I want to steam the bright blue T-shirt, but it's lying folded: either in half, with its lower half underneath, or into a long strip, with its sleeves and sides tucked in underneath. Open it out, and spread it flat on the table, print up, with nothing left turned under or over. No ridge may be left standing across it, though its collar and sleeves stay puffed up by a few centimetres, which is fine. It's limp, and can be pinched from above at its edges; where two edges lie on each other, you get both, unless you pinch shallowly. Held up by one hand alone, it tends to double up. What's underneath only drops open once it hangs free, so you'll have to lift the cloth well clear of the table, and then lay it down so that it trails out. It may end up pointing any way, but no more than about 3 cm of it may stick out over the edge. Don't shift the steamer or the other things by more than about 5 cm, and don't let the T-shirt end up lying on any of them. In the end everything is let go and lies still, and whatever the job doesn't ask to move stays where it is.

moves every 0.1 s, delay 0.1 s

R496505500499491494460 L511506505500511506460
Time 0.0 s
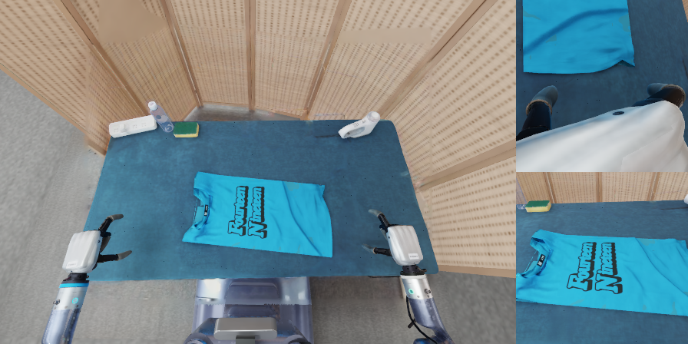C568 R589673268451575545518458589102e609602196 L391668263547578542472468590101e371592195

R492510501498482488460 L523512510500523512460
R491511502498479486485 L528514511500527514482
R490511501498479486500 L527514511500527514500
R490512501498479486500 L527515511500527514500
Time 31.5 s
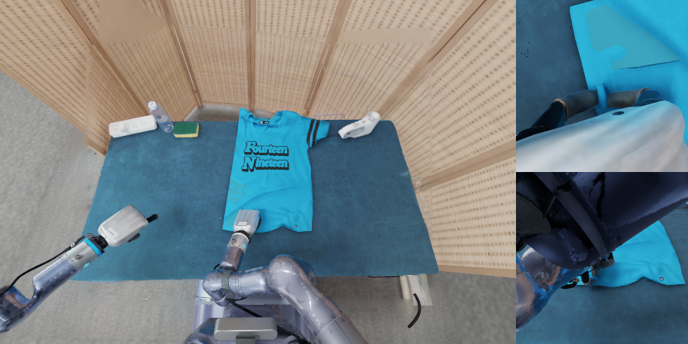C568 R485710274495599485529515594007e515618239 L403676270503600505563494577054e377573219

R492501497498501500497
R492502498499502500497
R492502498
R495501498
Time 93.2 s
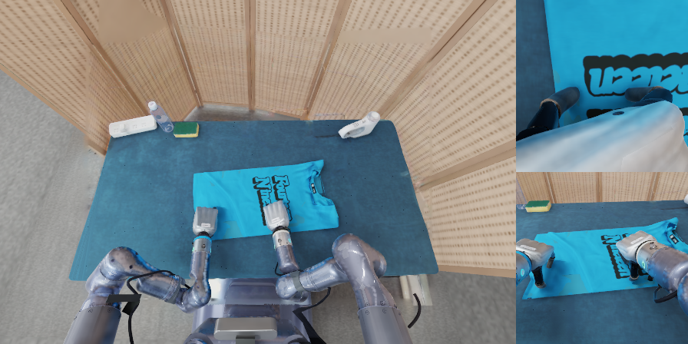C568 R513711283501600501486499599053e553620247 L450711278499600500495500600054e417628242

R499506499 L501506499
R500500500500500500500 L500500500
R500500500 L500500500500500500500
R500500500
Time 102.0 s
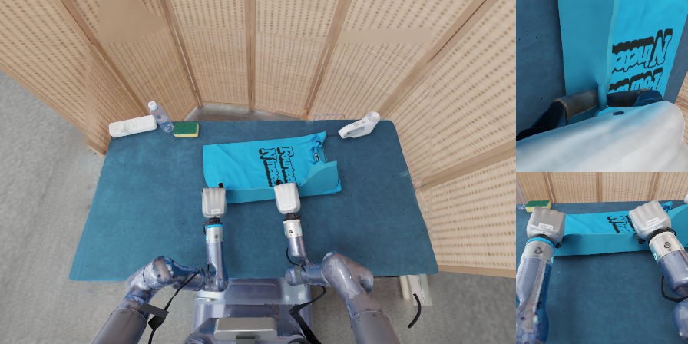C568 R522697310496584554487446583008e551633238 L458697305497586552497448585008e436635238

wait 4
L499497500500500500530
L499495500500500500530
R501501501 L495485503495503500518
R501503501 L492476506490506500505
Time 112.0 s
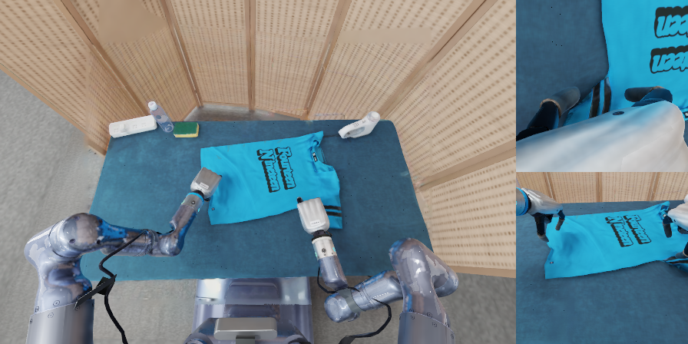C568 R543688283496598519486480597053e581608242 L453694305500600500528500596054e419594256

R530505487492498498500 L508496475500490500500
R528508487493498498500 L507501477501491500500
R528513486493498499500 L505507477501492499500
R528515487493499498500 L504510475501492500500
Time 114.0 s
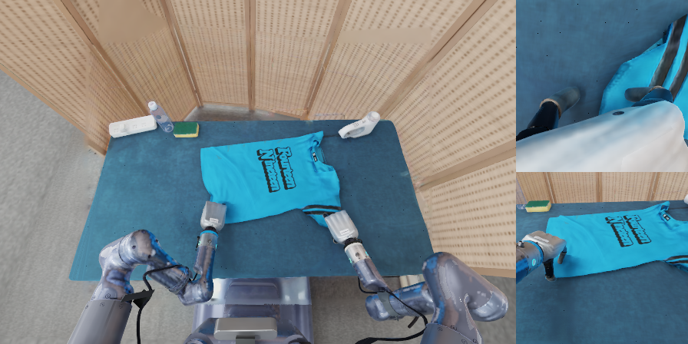C568 R569707273500600501482499598053e591605235 L458708282500600499506501600054e431617252

L498497503
L498497504
L499498503
L499499502
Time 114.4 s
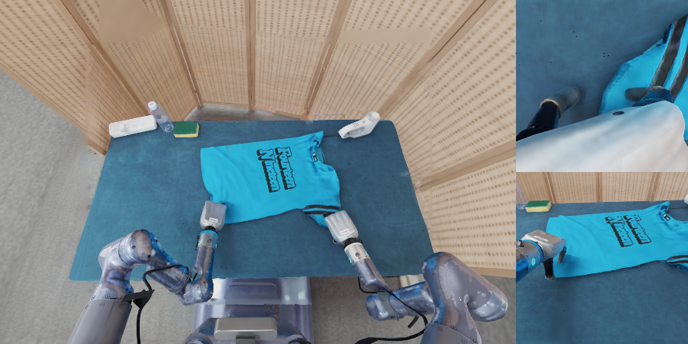C568 R569707273500600501482499598053e591605235 L458708282500600500506500600054e431617252

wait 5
R501501501 L502501498
R503502503499499500500 L504502496500499500500
R505502504 L506503495
R507502505500498499500 L505503494500498500500
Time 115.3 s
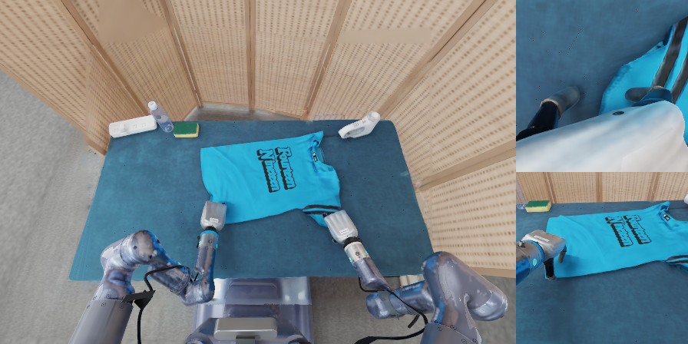C568 R570708273499600499481500598053e591605235 L459708282500600501505499600054e431618251

R505502503 L503502496
R505502503 L504504495
R505503503500499500500 L504504496499499500500
R506503503500498499500 L505504494
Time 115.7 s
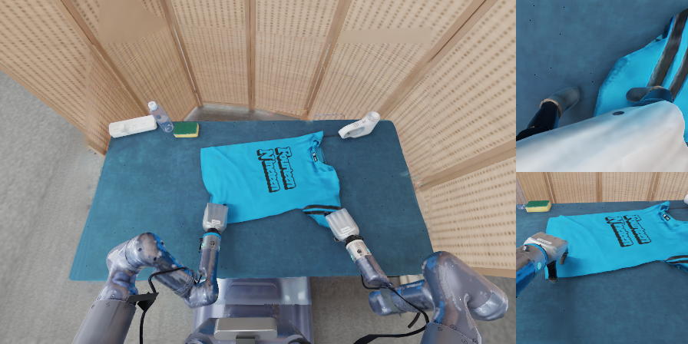C568 R571709275499600500479500598053e591605235 L460709281500600501503499600054e433620250

R505503502 L504503495499499501500
R503504501 L502505496
R502506501 L502507498
R502505500 L501506497
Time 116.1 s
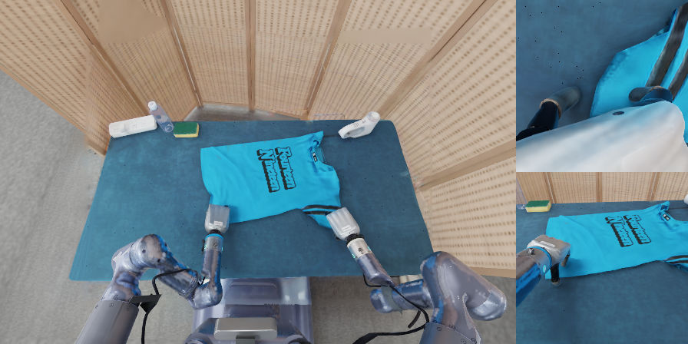C568 R572711276500600500478500598053e591605235 L462710280500600501501499600054e435621249

R501505500 L501507497
R501506500 L500508498
R500500500 L500500500
R500500500500500500500 L500500500500500500500
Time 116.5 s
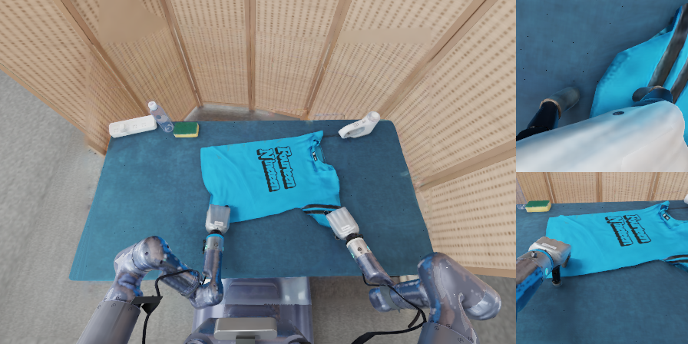C568 R572712276500600500478500597053e591607235 L462711280500600501501499600054e435622249

hold
R501500500
R501499499
hold
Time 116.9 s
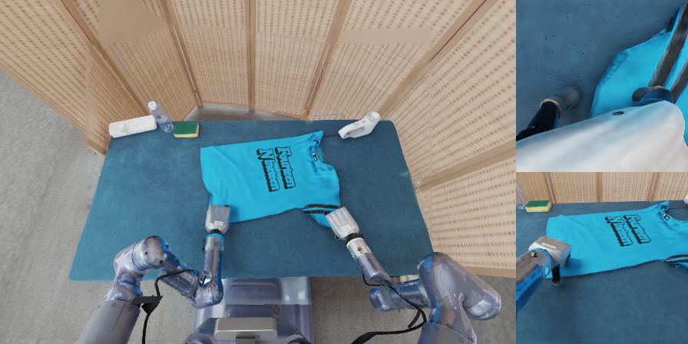C568 R572712276500600500478500597053e591607235 L461711280499600502501498600054e435622249

hold
hold
R501502500500500500460 L500503499500500500460
R501505500500500500460 L500505499500500500460
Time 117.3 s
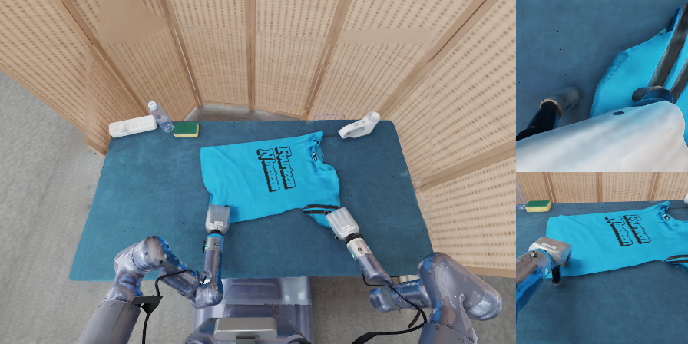C568 R573712276500600500478500597025e591607235 L462712280499600502501498600025e435623249

R500507500500500500469 L500506499499500500468
R499505500500500500486 L500504500500500500486
R499502500 L500502501500500500495
L500501500500500500495
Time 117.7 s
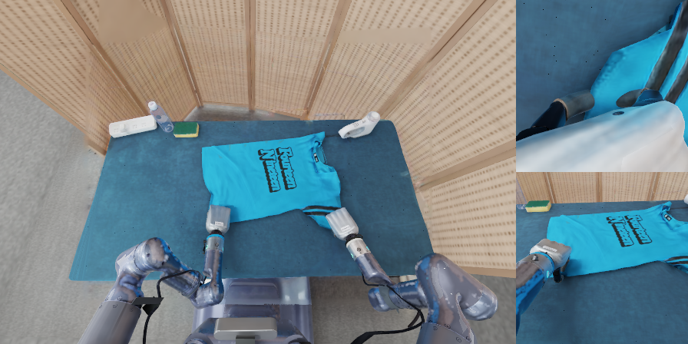C568 R573713276500600500478500597008e591608235 L462713280499600502501498600009e435623248

L500500500500500500495
hold
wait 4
R499486504502500499497 L499493503502500500496
R498471508504499497497 L498487506503500500496
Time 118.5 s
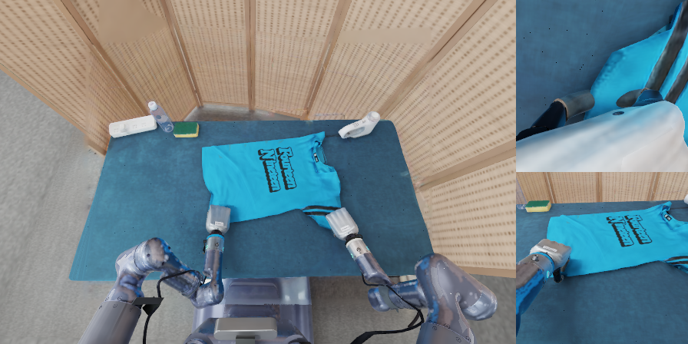C568 R572712276501600500478500597007e591606235 L461713280499600502501498600009e435623248

R498462513506499497497 L498483508505500499496
R499473510504500498497 L500486507504500499496
R498465513505500497497 L499481507505500499496
R496450519507498496497 L498473509507500499496
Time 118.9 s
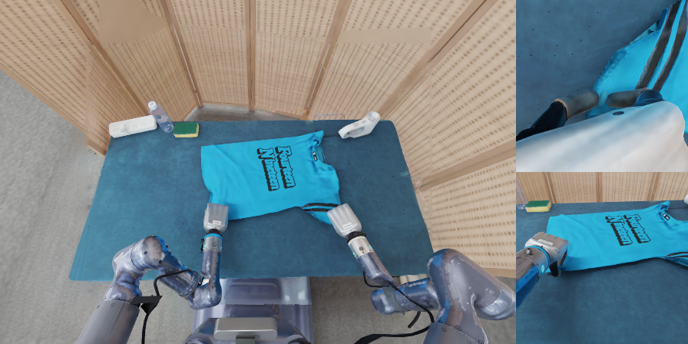C568 R571699279506600506476495597007e591597237 L460707282500600508501492600009e434621250

R495445528509498497497 L497467515508500499496
R495450530509498498497 L498467519508501500496
R495453530507499499497 L497465522507501500496
R496455529506499498497 L497464523506501499496
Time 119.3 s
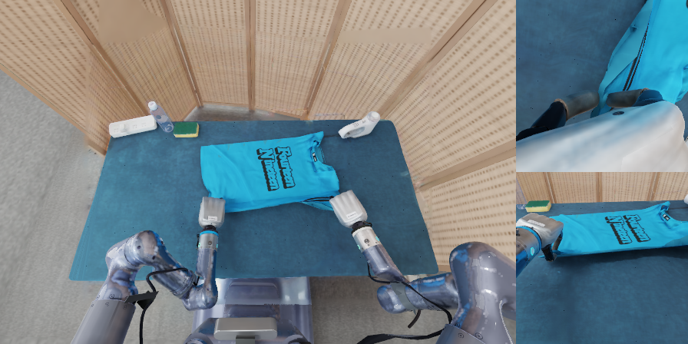C568 R569679290509598517473486595007e590583239 L459694289500598517501483598009e432615253

R496457528506500499497 L495462526506501500496
R496458528506500499498 L495462527506501500496
R496459528505500499498 L495462528505500500496
R496460527505501500498 L494462530505501500496
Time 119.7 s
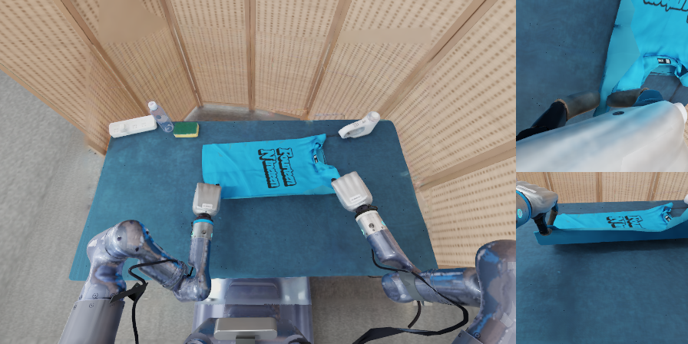C568 R566663301510597524472480594006e586570239 L457679299501597524503476597008e429604256

R496460527506501500498 L494462531506501500496
R496461527506501500498 L494462530506501500496
R496460527506501500498 L494462530505501500496
R495460527506501500498 L493462531505501500496
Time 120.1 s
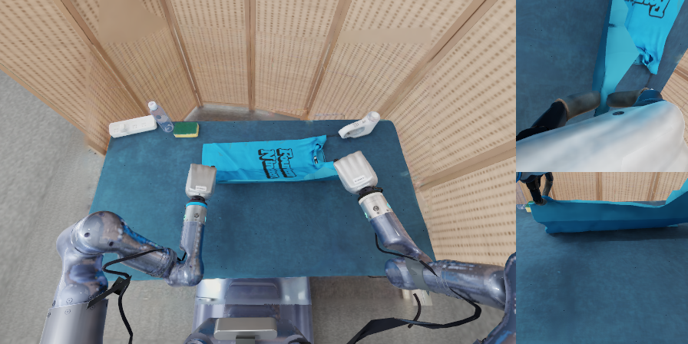C568 R564648311510595530473473592006e582560237 L455664311501595531505469595008e424591258

R495460527506501500499 L493462531505501500496e484472496
R496460526505501500499 L493462531506501501496e485473495
R496460527505502500499 L492462532506501500496
R496461528506502499499 L493462533506501500496
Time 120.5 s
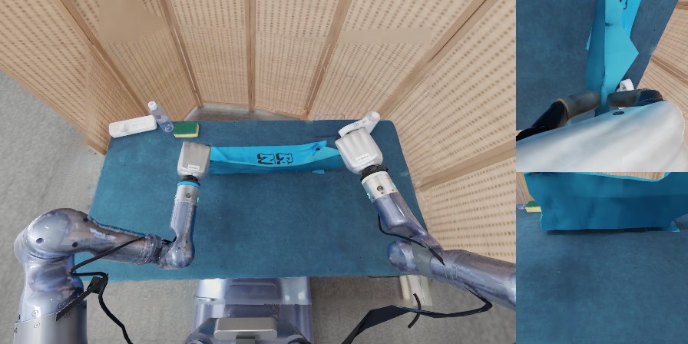C568 R561633322510593536474467591005e579552234 L452650323502593537507463593008e419580256

R496461528506501499499 L493462534506501500496
R497462528506501500499 L494462533506501500496
R497462528506501500499 L494462533506500500496
R496462527506501500499 L494462533506500500496
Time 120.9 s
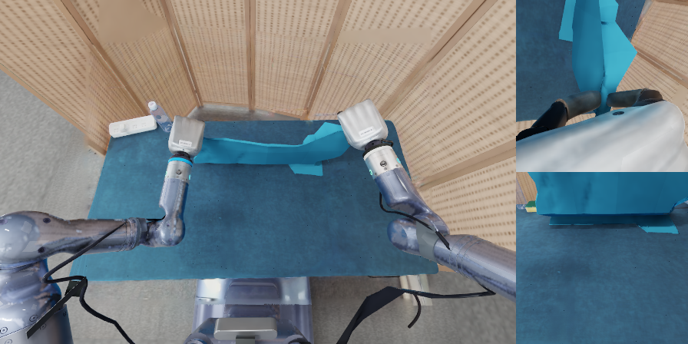C568 R559618333511590543474461588005e575548233 L450636337502590544508456589008e416571254

R496462528506501500499 L493463532505501500496
R496462528505501500499 L493462532505501500496
R497462527504501501499 L494462532505500500496
R496462527504501501499 L495462531504500500496
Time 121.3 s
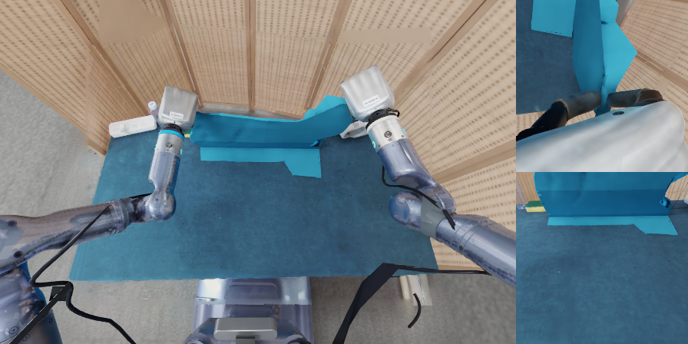C568 R557604344512587548475456586005e572546233 L448622350503587550509450586008e415565251

R496461527504501500499 L496462530503501500496
R495461525503501500499 L495461529
R496461525504501500499 L495460528503500500496
R497461525505500500499 L496460528504500500496
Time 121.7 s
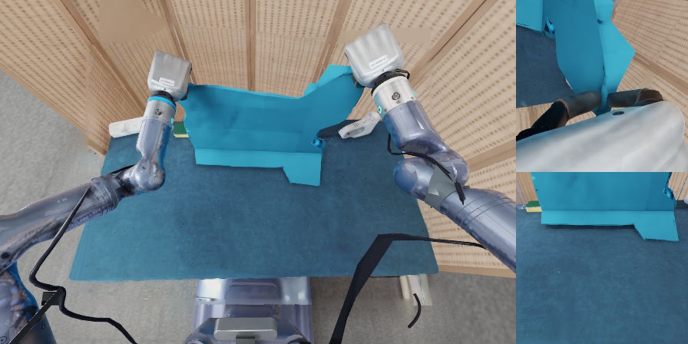C568 R555589355513584552476452584005e569546235 L446607361503585553511447584008e416562250

R497462524505500500499 L496461528503500500496
R498461524505500500499 L497461527503500499496
R499460522505500500499 L499460524
R501459520506500500499 L501460521502500500496
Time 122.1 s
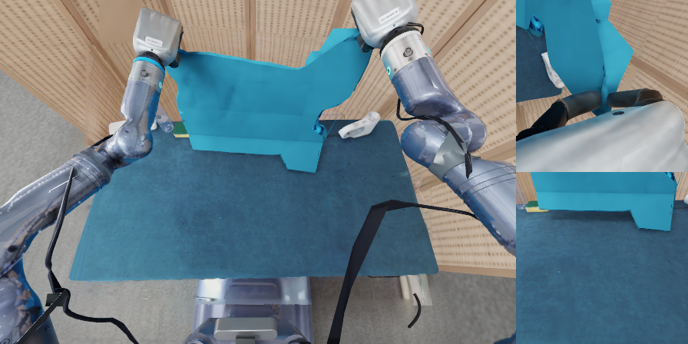C568 R554573365512581558476446581005e567549238 L444591373503583556510444582008e420561251

R502465514506500499499 L502465515503500500496
R502471509505500499499 L502471509503500499496
R501484504 L501485504
R502493501 L501494502
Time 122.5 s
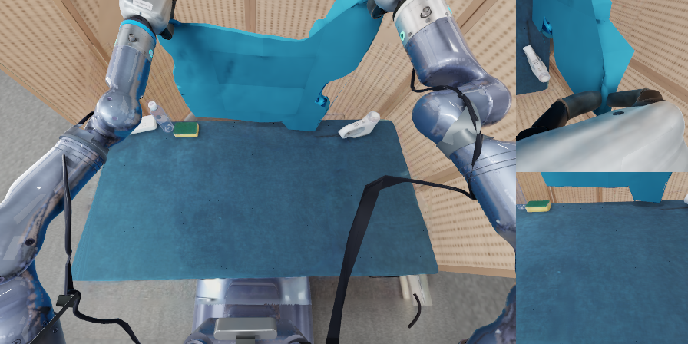C568 R554562370512577563475441577005e568552241 L445579377504581559510441580008e424560251

R501498500
R501497500
R501496500
R501496500
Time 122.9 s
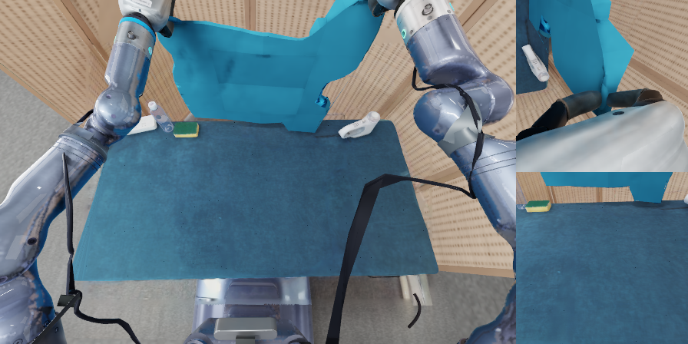C568 R554562370513577562475442577005e568552241 L445580377504581558510442581008e424560252

R501496500
R501497500
R501498500
hold
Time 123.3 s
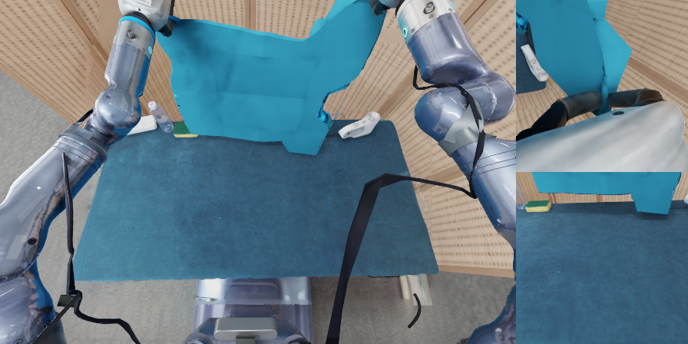C568 R554562370512577563475441577004e568552241 L445579377504581559510441580008e424560252

hold
hold
hold
hold
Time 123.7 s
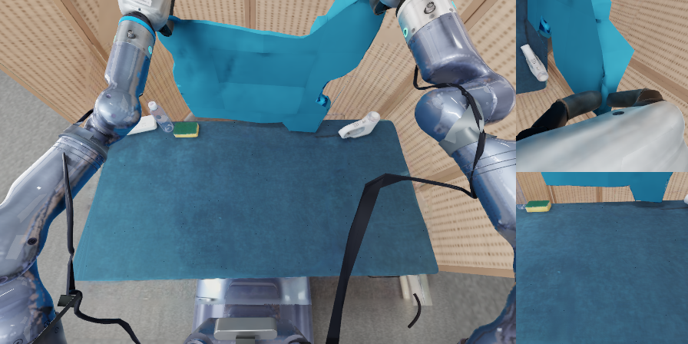C568 R554561370512577563475441577004e568552241 L445579377504581559510441580008e424560252

hold
hold
hold
hold
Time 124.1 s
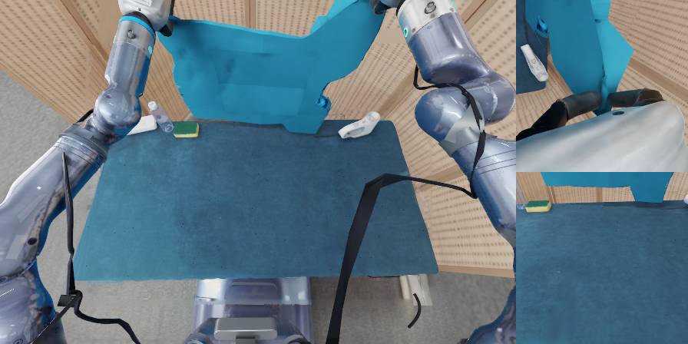C568 R554561370512577563475441577004e568552241 L445579377504581559510441580008e424560252

hold
hold
hold
hold
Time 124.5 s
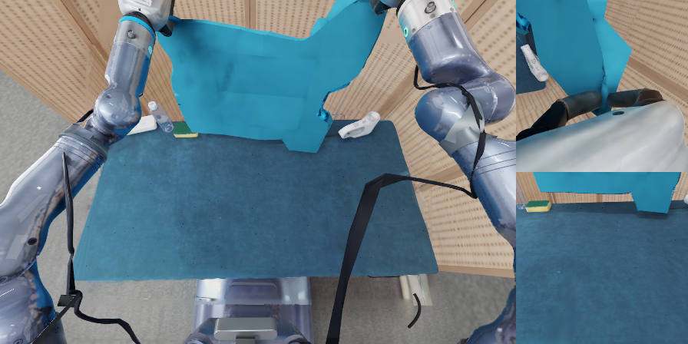C568 R554561370512577563475441577004e568552241 L445579377504581559510441580008e424560252

hold
hold
hold
hold
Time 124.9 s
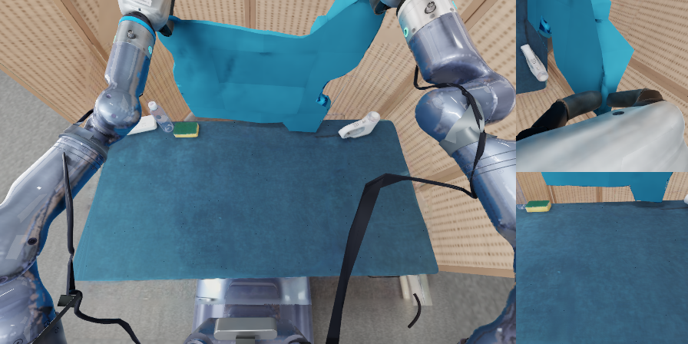C568 R554561370512577563475441577004e568552241 L445579377504581559510441580008e424560252

hold
hold
hold
hold
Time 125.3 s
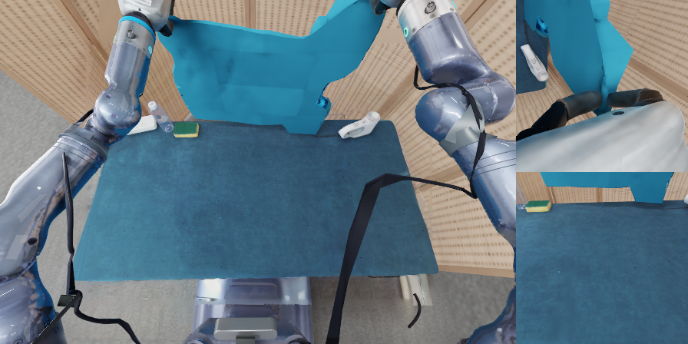C568 R554561370512577563475441577004e568552241 L445579377504581559510441580008e424560252

hold
hold
hold
hold
